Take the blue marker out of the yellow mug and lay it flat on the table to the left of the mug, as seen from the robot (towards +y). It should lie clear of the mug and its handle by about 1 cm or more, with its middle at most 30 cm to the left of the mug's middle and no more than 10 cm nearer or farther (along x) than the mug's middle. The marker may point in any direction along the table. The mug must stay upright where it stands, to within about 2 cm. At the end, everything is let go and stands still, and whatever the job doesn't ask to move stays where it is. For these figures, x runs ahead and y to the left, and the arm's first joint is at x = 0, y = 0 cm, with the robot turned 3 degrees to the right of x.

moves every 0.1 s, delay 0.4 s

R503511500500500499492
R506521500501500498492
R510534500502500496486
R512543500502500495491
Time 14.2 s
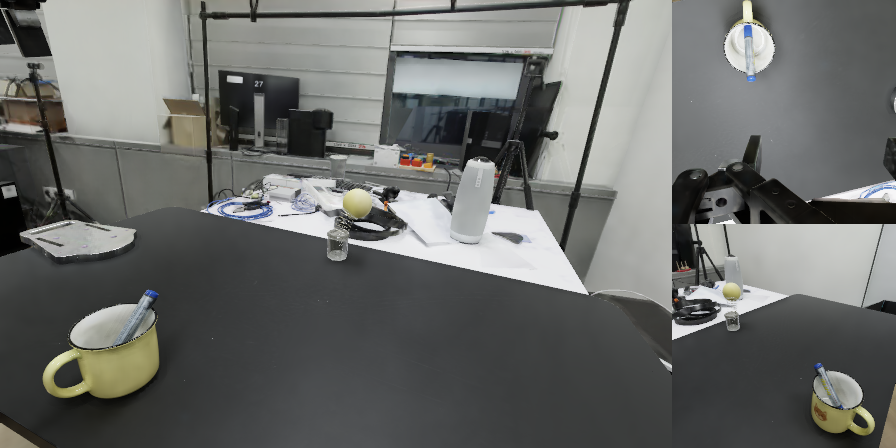C520 R421498344500597524417486554087e401430209

R512543499502499495493
R512544500502499495492
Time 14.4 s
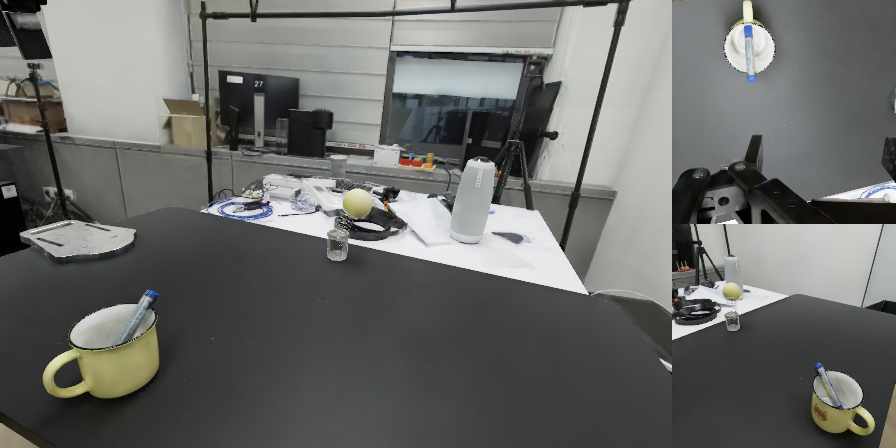C520 R422500344500597524417486554082e401430209

R512545500502498494492
R511542501502498495494
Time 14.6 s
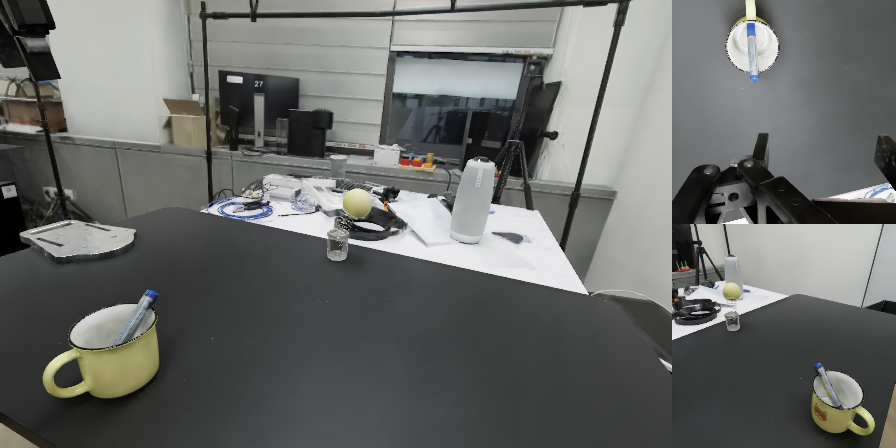C520 R423504344502597525417487555074e401430209

R511544501502498495491
R511545501502499495491
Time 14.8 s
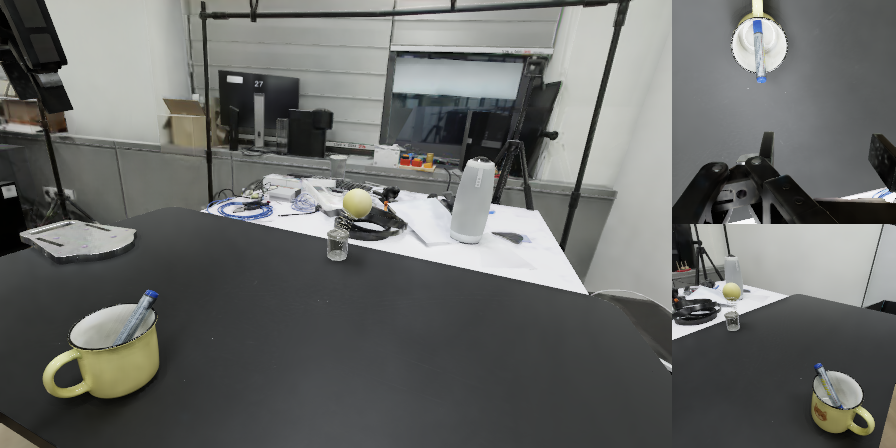C520 R425511344504597526417489555070e401429210

R513542502501499495494
R521543502502500493492e399530547
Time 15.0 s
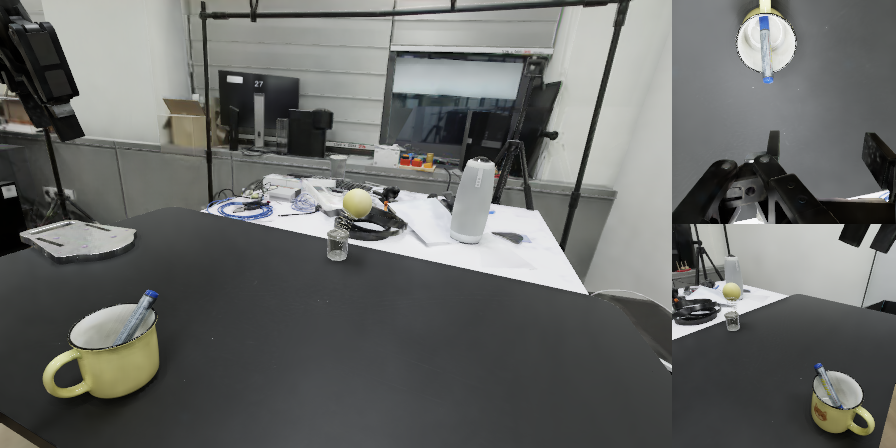C520 R428519344508596527417491555063e400428212

R525546503502500491492e416525552
R525542503502500491492e447511551
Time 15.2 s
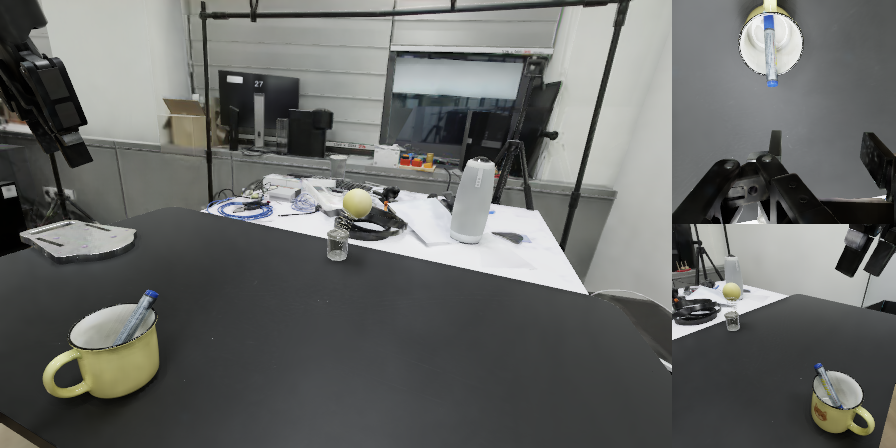C520 R427526344507596528416491554054e396427215

R521539503502499492500
R514536504502499494500
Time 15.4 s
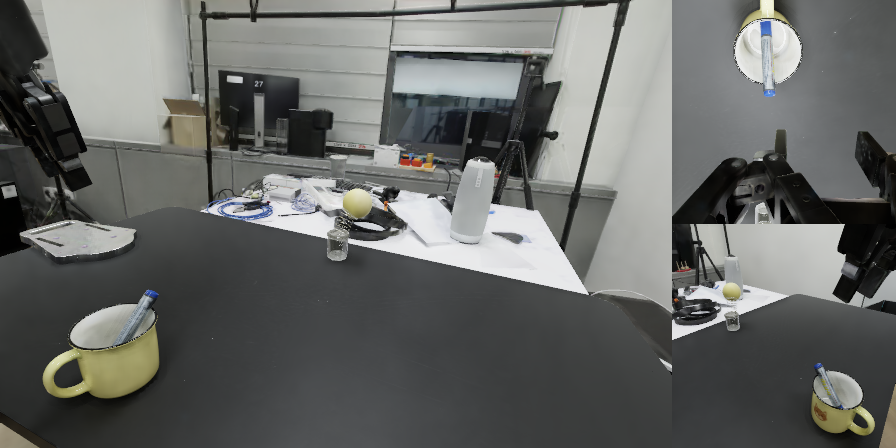C520 R427530344508596528416491554054e388429219

R508535505501499497500
R506533504500499498500
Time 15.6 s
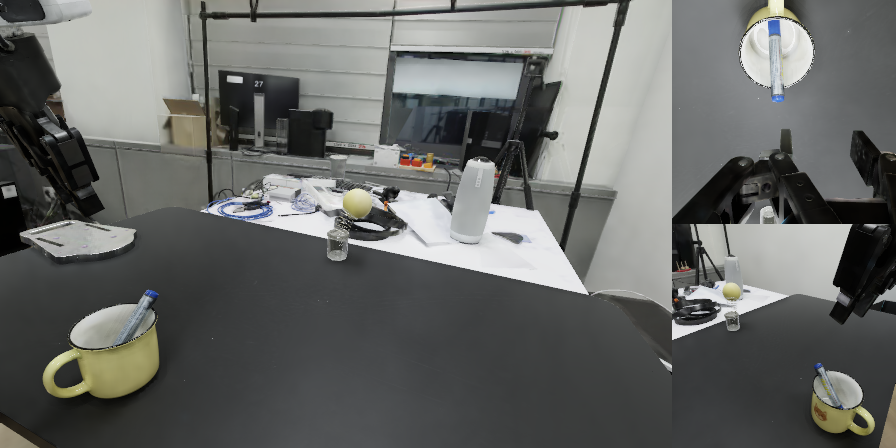C520 R431539344513595529416495555045e374432228

R503525505
R501521508e522476553
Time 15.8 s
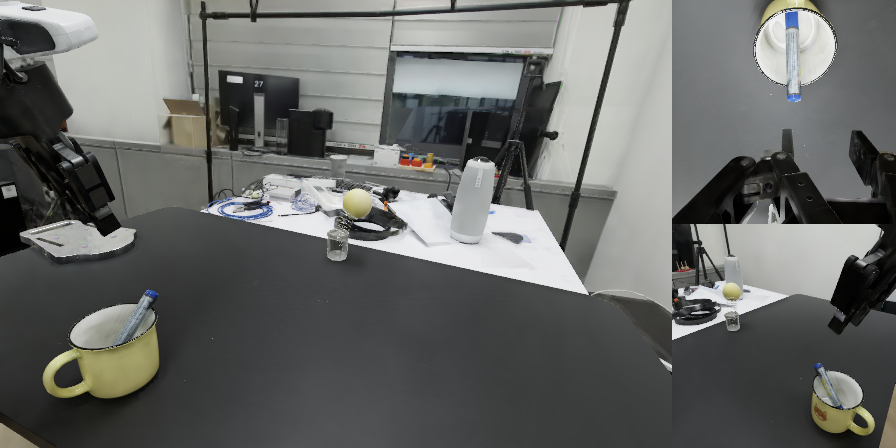C520 R434544344518593531416498554046e372431234

R499517509501500501500e520481549
R500514510
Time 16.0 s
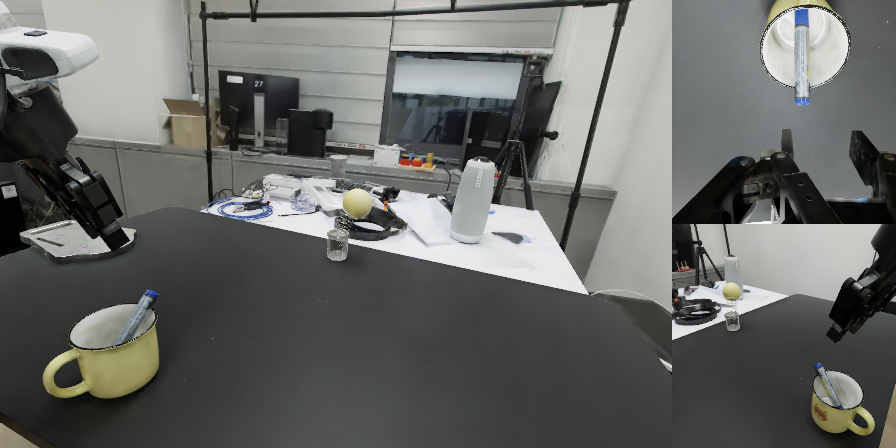C520 R436548344521593532416500554046e374427241

R500512509
R500510509
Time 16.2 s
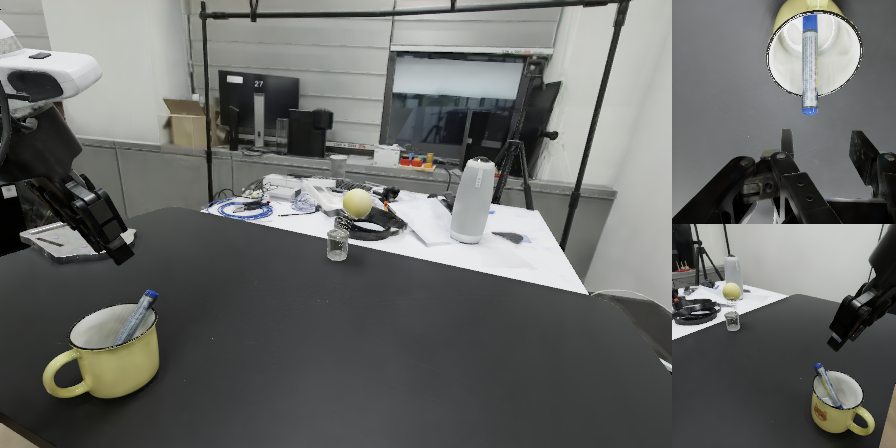C520 R436551344521593531416501554046e377424246

R501510509501500500500
R502509509
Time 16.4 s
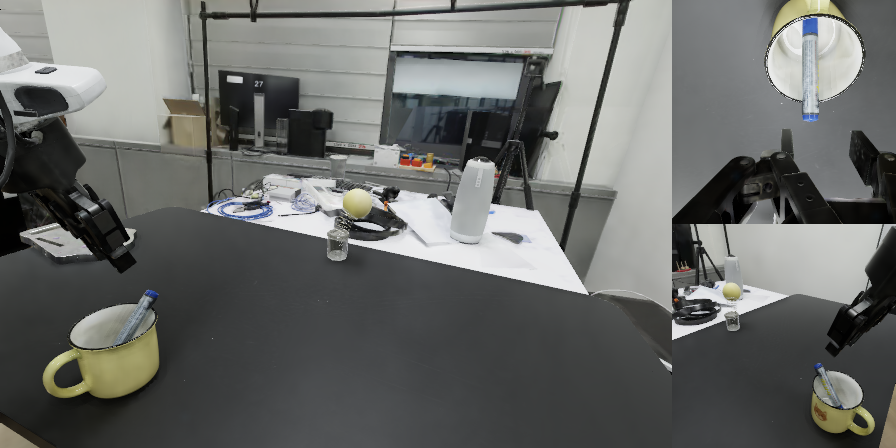C520 R436554344521593531416501554046e379422252

R502506508e505498525
R502502508e505498517
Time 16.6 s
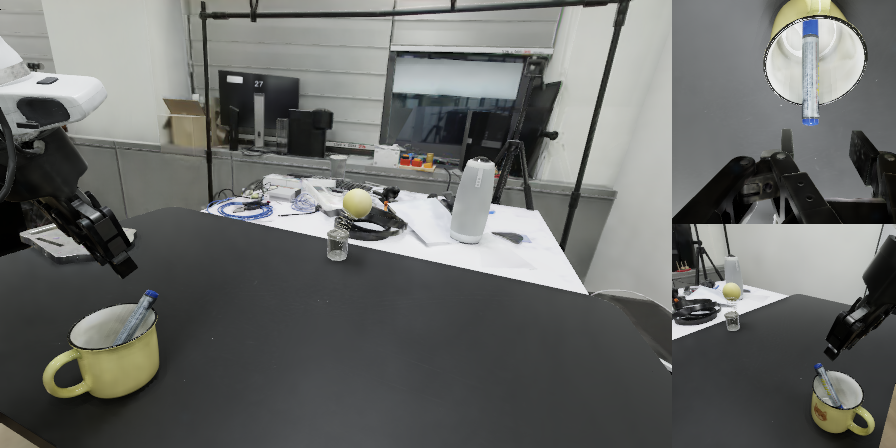C520 R436556344521593532416501554046e381420257

R501500508
R501499507
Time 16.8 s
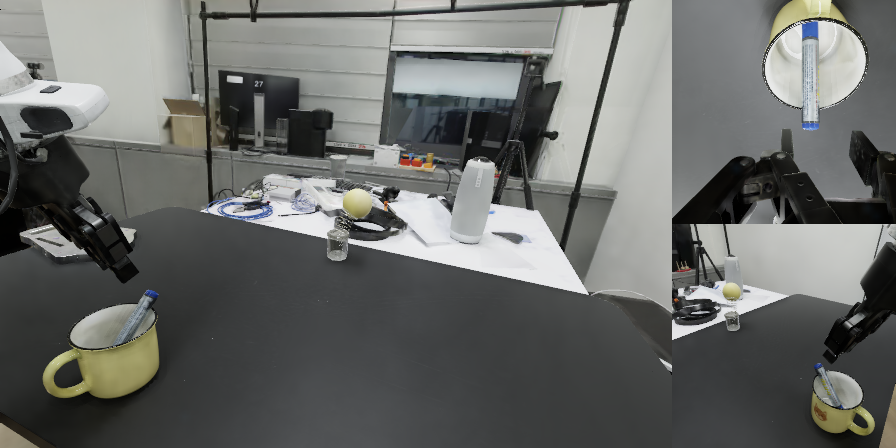C520 R436557344521593532416500554046e382419261

R501498506
R502498506
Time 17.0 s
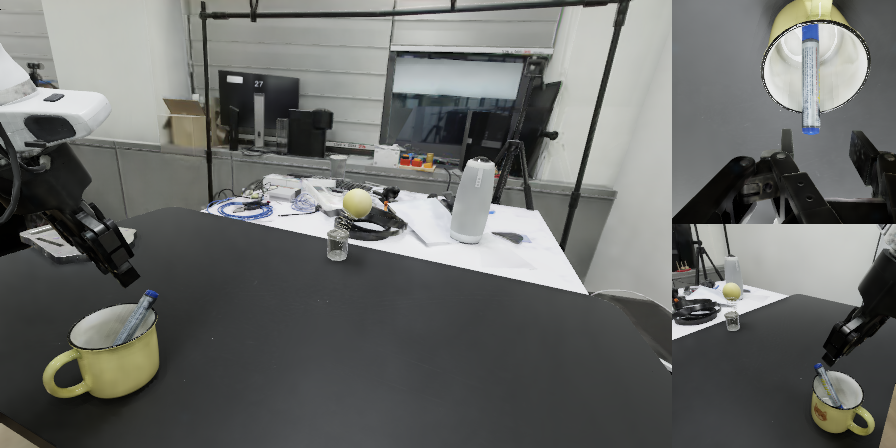C520 R436559345521593532416500554046e382419264

R502498505
R502499503
